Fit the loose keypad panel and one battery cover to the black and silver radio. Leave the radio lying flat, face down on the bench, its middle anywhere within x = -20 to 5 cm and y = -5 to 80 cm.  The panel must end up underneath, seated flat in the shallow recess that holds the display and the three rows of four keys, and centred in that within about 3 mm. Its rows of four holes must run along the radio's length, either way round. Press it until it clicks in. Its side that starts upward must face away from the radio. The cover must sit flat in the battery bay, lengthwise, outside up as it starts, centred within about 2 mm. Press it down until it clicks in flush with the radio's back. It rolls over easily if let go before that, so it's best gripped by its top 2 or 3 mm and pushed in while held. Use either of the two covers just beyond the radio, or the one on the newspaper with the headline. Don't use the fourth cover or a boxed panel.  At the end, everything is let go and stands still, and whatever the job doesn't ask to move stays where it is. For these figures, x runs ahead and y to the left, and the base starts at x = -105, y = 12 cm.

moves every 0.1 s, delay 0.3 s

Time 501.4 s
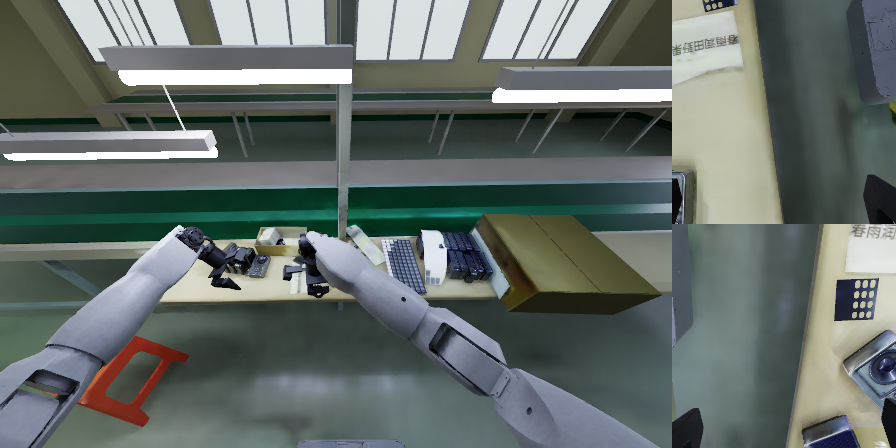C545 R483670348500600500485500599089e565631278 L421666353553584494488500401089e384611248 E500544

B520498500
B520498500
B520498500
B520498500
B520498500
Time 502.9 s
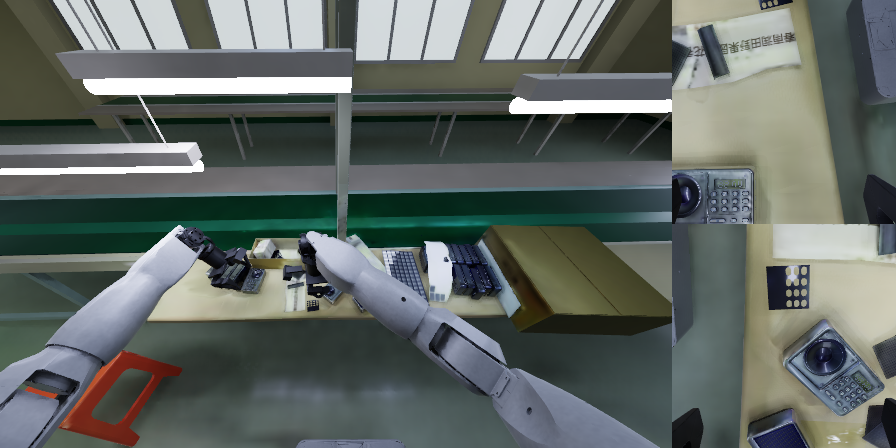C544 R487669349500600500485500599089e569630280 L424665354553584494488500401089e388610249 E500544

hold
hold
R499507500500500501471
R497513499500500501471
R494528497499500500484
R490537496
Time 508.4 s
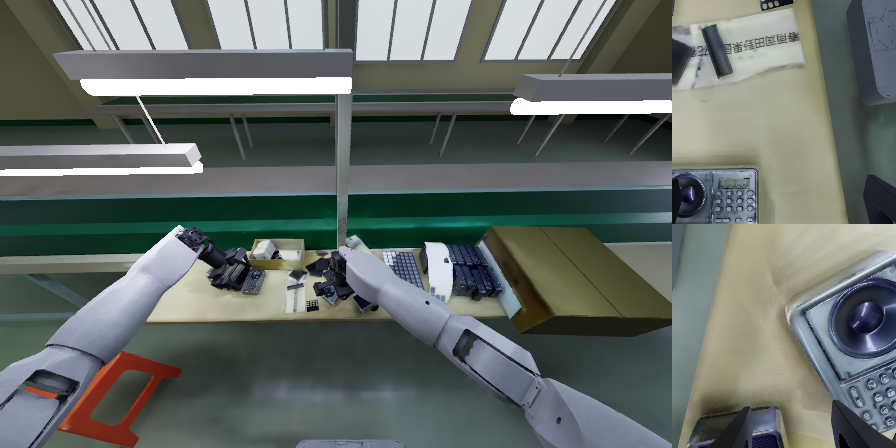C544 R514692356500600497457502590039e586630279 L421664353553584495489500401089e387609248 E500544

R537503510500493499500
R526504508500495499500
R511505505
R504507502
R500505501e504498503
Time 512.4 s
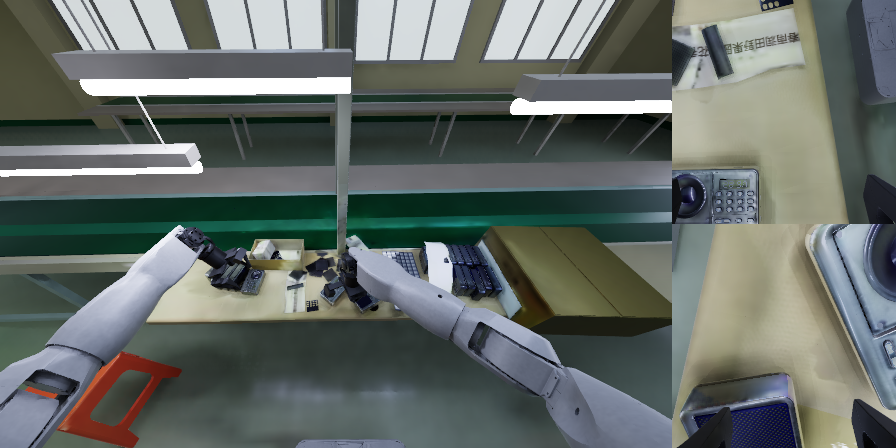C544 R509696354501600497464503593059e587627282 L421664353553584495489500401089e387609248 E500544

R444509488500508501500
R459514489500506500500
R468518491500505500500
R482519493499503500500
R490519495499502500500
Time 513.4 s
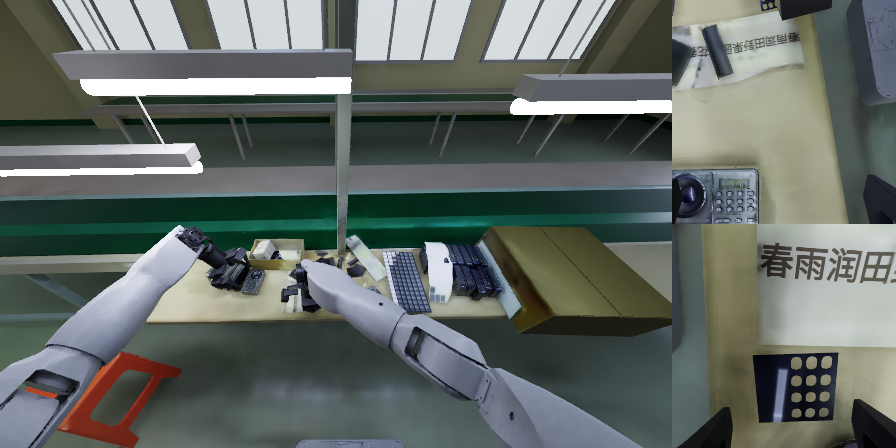C544 R477704349500600500482500598059e558630279 L421664353553584495489500401089e387609248 E500544

R499503499
R499502499
R499502499
R499502499
R499502499
R499502499
R500502499
R500502499
R501502500
R501503500
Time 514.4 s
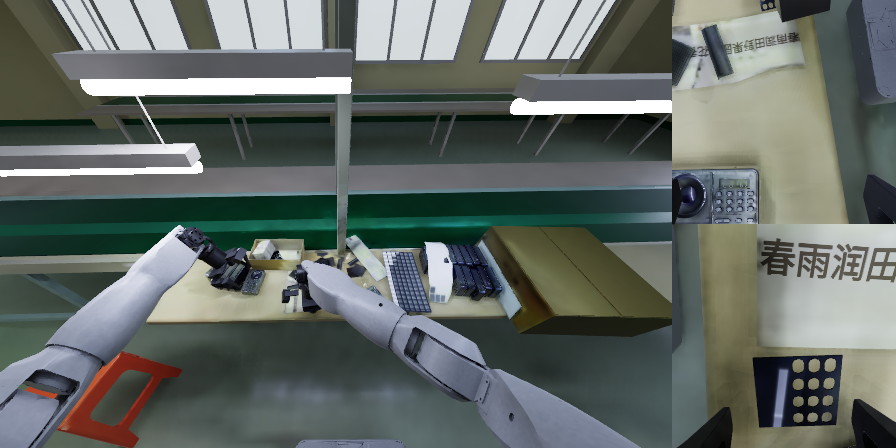C544 R477704349500600500482500598059e558630279 L421664353553584495489500401089e387609248 E500544

R500502500
hold
R500502500
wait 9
R500504502
R499506504
R498507504
R498506502
R498505501
R499505501
R500506501
R500506500
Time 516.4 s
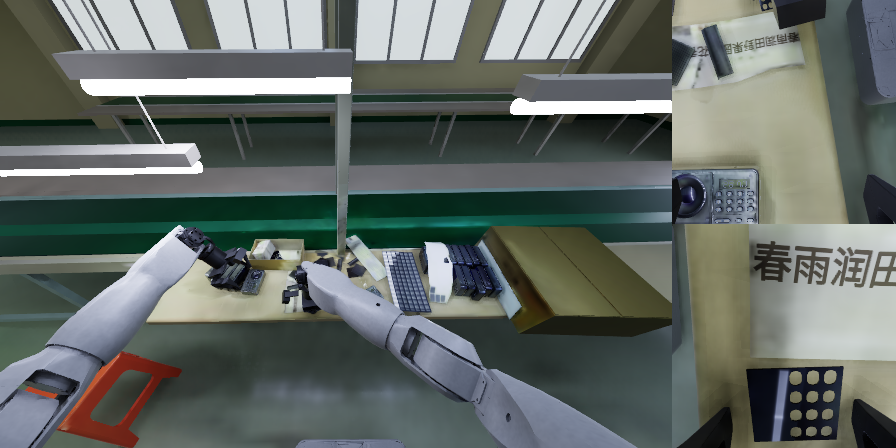C544 R477707350500600500482500598059e556630279 L421664353553584495489500401089e387609248 E500544

R500505500
R500506500
R500500500
R500500500
hold
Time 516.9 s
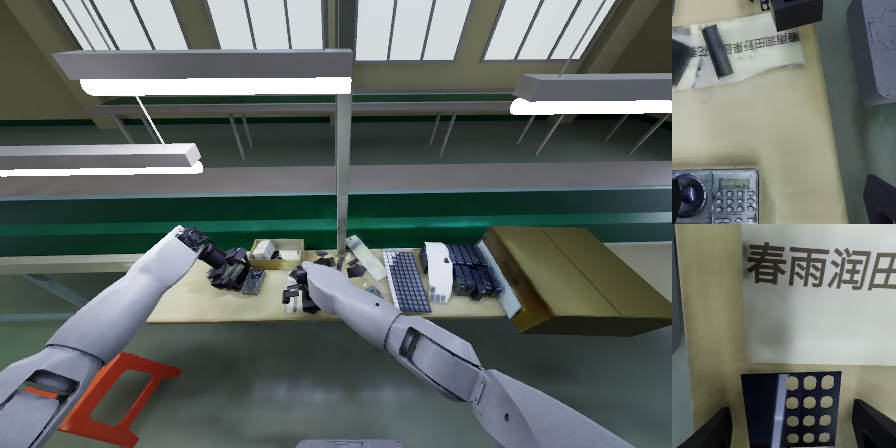C544 R477707350499600499483501598060e555630279 L421664353553584495489500401089e387609248 E500544

R501502500
R501502500
R501504500
R501505500
R501504500
R501503500
R500503501
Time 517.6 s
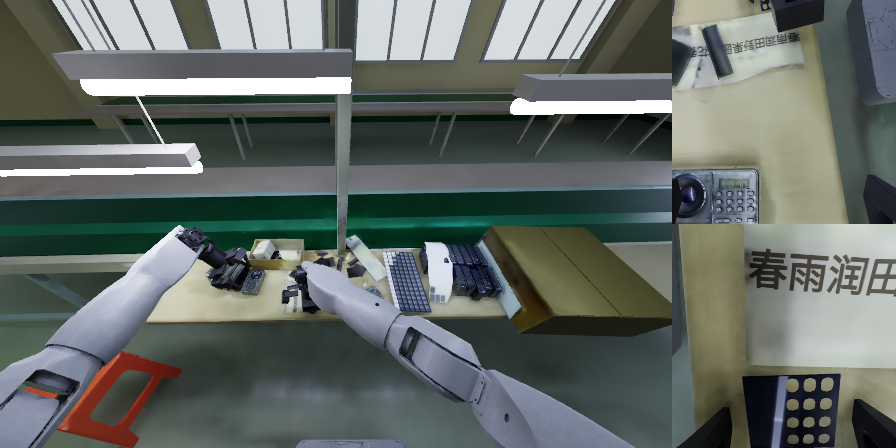C544 R476707350499600500482500598060e555630279 L421664353553584495489500401089e387609248 E500544

R500503500
R500502501
R501503501
R501502501
R501503501
R501503500499500500480
R500502500499500500480
R500502503501500500489
R500502500
R500502500
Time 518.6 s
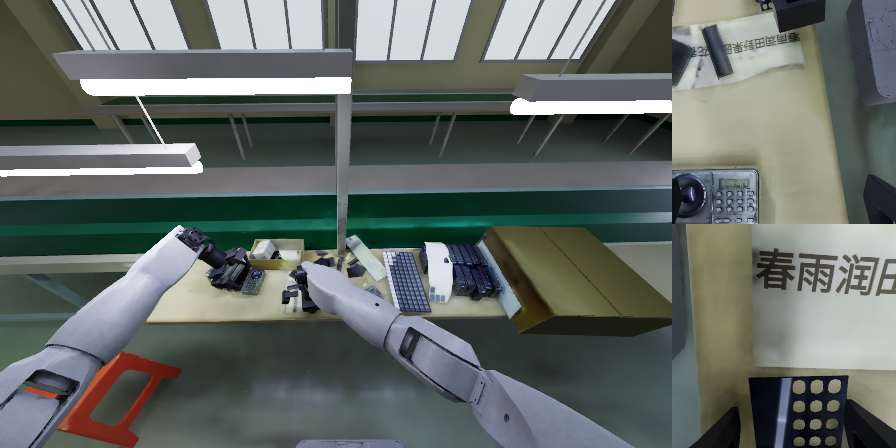C544 R476707350499600499483501598043e555630279 L421664353553584495489500401089e387609248 E500544

R500502500
R500502500
R500502500500500500507
R500502500
hold
R500502500
R500502500
R500502500
R501502500
R500498500
R500495500
R501487500
R502480501
R509475504500498500500
R517471507501497500500
R531474510501495500500
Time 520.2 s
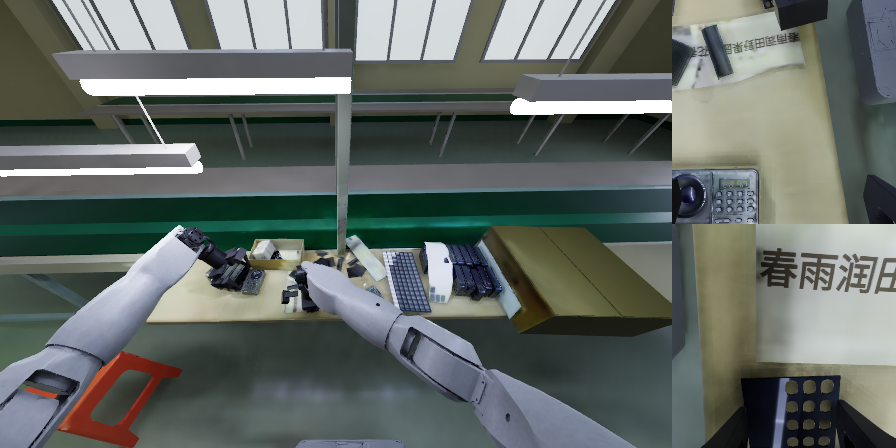C544 R477705348499600498483502598043e558630280 L421664353553584495489500401089e387609248 E500544

R542480511500493500500
R556487512500491499500
R565492513499490499500
R569494513499489499500
R569494513499489499500
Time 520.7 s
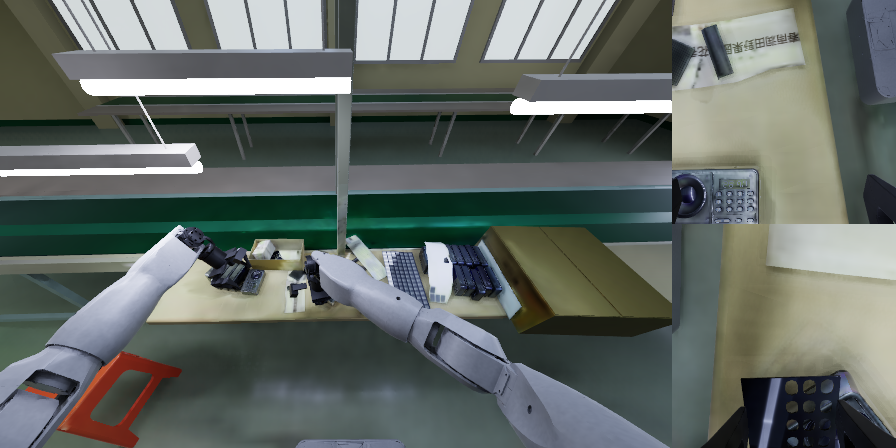C544 R490694352499600499471501596043e573628283 L421664353553584495489500401089e387609248 E500544

R567493512499490499500
R565493512499490499500
R555497511500491499500e540486501
R546501509500493499500e534487502
R533501508500495499500
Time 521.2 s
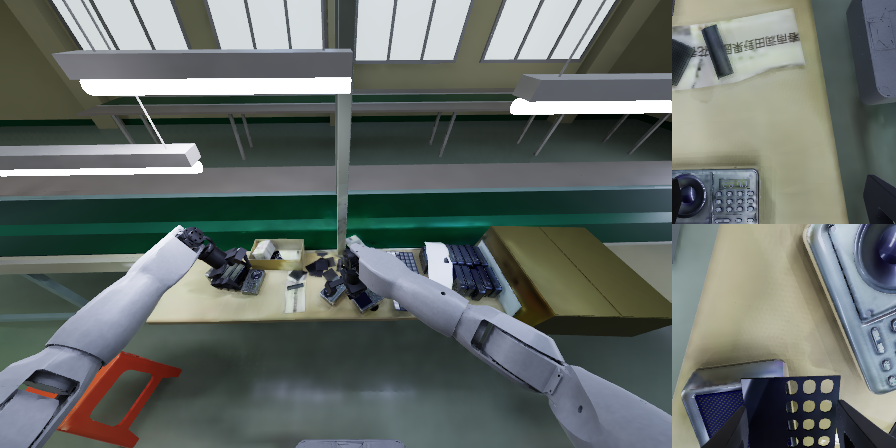C544 R522692358501600497453503588043e596625283 L421664353553584495489500401089e387609248 E500544

R522502506500496500500
R509504503
R503505501
R499503499
R498500499
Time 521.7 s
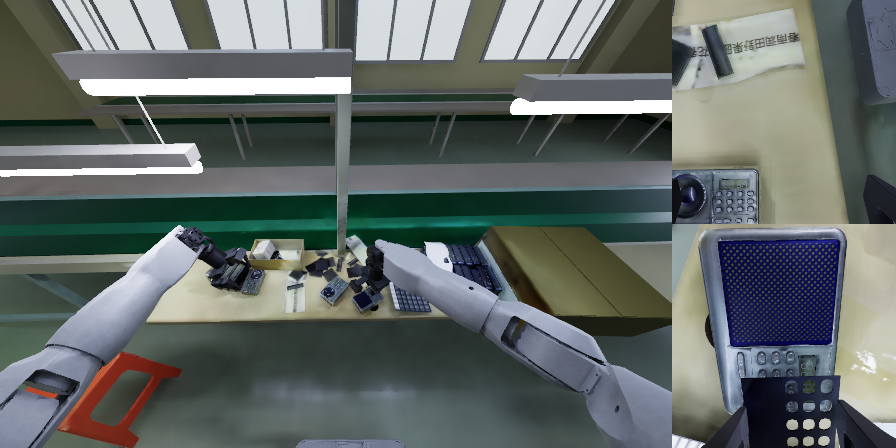C544 R537693362502600497446503584043e607621283 L421664353553584495489500401089e387609248 E500544

R497499500
R498499500
R498499500
R498499500
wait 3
R500502499
hold
hold
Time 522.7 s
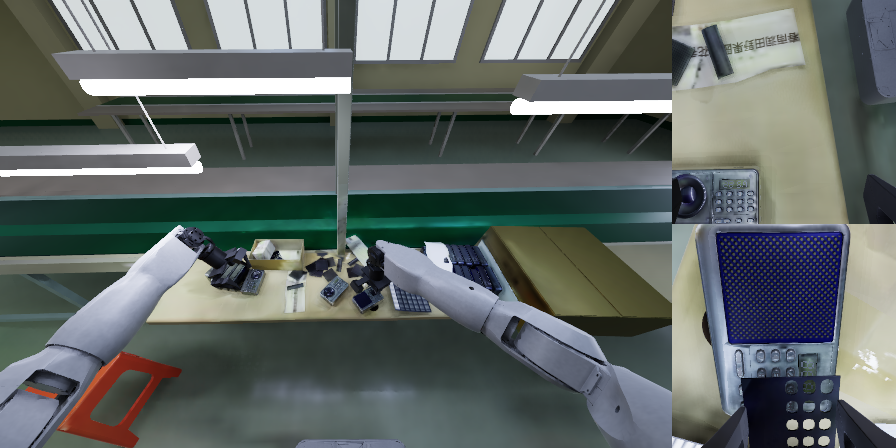C544 R538694362502600497445503584043e607621283 L421664353553584495489500401089e387609248 E500544

R499504500499501499500
R498507499497502499500
R497507499498502499500
R497507500
R500509501499501499500
R501509500
R501509500e500499503
R501509500e502498503
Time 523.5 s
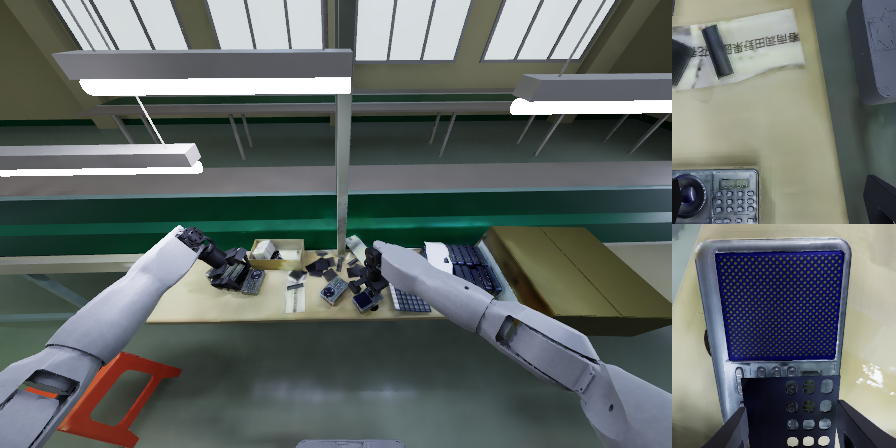C544 R536696361503600494447507585043e605621284 L421664353553584495489500401089e387609248 E500544

R501508500
R502508502
R502509501
R502510501
R502512500
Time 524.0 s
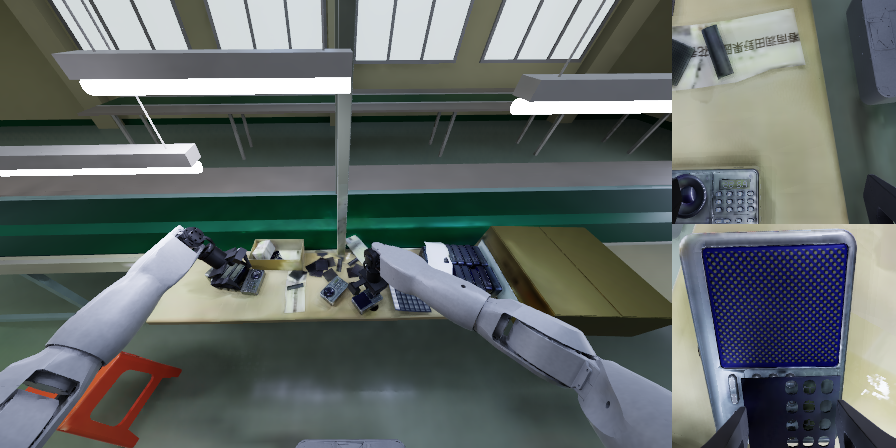C544 R536698361503600493447507584043e604621285 L421664353553584495489500401089e387609248 E500544

R503513500
R503513499
R500500500
hold
R501502500
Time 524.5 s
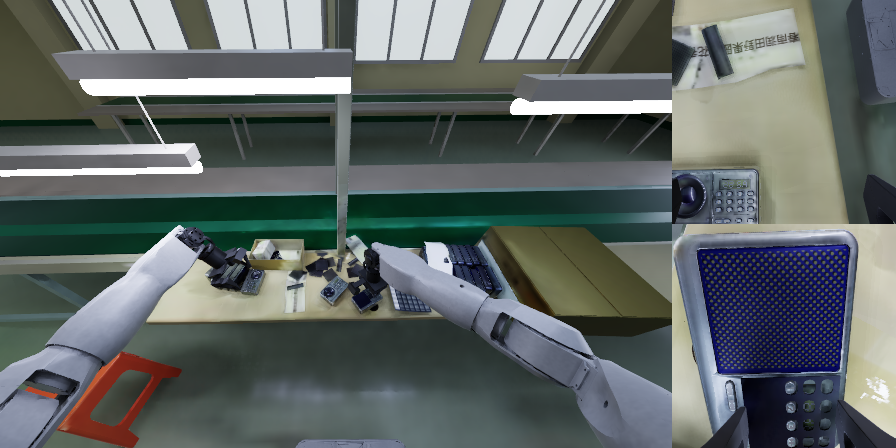C544 R536699361503600493447508585043e603621285 L421664353553584495489500401089e387609248 E500544

R501503500
R501501500
R501499501
R501499501
R502501501
R503502500
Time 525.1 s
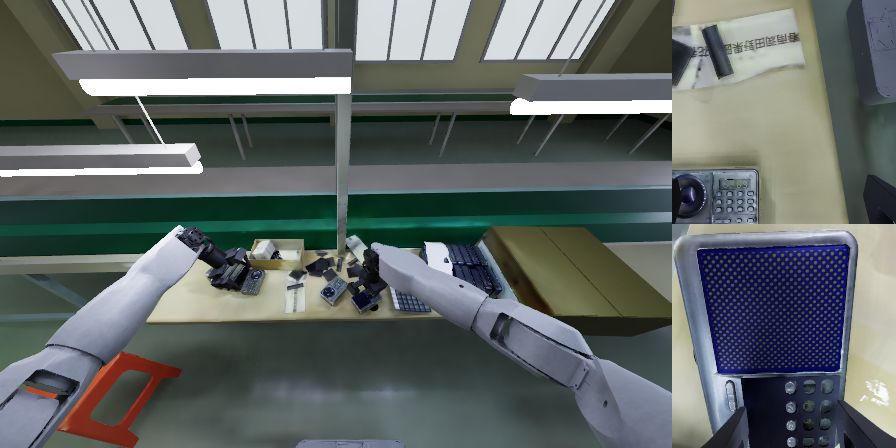C544 R535699361503600493447507585043e603621285 L421664353553584495489500401089e387609248 E500544

R503502501
R503502501
R502502500
R501502500
R501502500
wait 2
